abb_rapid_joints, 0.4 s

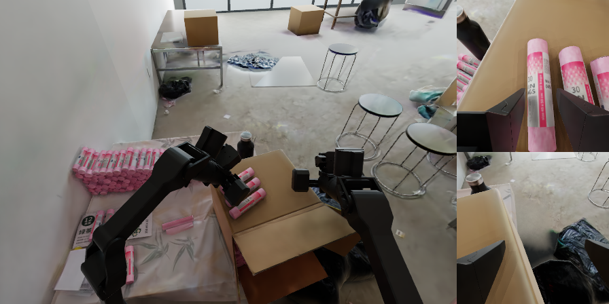R joints -1 69 76 -44 0 1, 356 -292 296, 80 -2 -60, -3 -100 -1, 86. L joints -40 106 121 -65 9 11, 341 -35 297, 39 -52 -76, -81 -59 -1, 32. Camera -61 -25 819, 71 1 -71, 0 -100 -1
T_ROB_R: MoveAbsJ [-1.0,69.4,76.5,-43.9,0.0,0.9], vmax, fine, tool0;
T_ROB_R: g_MoveTo 86.0;
T_ROB_L: MoveAbsJ [-40.0,106.1,121.4,-65.2,8.6,10.7], vmax, fine, tool0;
T_ROB_L: g_MoveTo 31.8;

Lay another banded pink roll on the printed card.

T_ROB_L: MoveAbsJ [-40.0,107.9,127.2,-69.1,8.6,10.8], vmax, fine, tool0;
T_ROB_L: g_MoveTo 43.8;
